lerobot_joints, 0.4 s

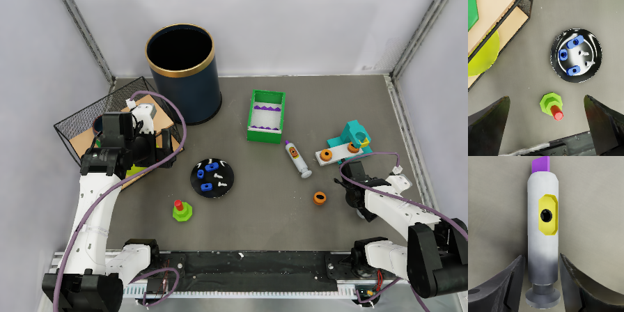R joints 9 68 24 -37 45 69, 177 -373 26, 23 -68 -70, -91 -41 10, 41. L joints -2 60 64 -53 13 0, 259 266 224, 64 -23 -74, -17 -97 16, 87. Camera -157 31 965, 48 3 -87, 1 -100 -3
{"right_j1.pos": 9.3, "right_j2.pos": 67.6, "right_j3.pos": 24.2, "right_j4.pos": -37.0, "right_j5.pos": 45.2, "right_j6.pos": 69.4, "right_grip.pos": 47, "left_j1.pos": -1.9, "left_j2.pos": 59.6, "left_j3.pos": 63.5, "left_j4.pos": -52.7, "left_j5.pos": 12.5, "left_j6.pos": 0.0, "left_grip.pos": 100}

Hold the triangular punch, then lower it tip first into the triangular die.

{"right_j1.pos": 9.2, "right_j2.pos": 66.6, "right_j3.pos": 24.0, "right_j4.pos": -36.0, "right_j5.pos": 43.8, "right_j6.pos": 68.7, "right_grip.pos": 54, "left_j1.pos": -1.9, "left_j2.pos": 59.6, "left_j3.pos": 63.5, "left_j4.pos": -52.7, "left_j5.pos": 12.5, "left_j6.pos": 0.0, "left_grip.pos": 100}
